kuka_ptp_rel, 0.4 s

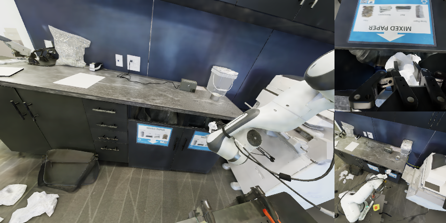R joints -35 67 17 -118 2 235 -25, 611 -206 -98, 74 -24 -63, 26 96 -6, 32. Camera 122 343 380, 81 -26 -53, -19 -97 18

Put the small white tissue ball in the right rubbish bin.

PTP_REL {A1 1.22, A2 8.39, A3 0.38, A4 13.73, A5 -3.63, A6 0.28, A7 1.59}
GRIP(0.2)
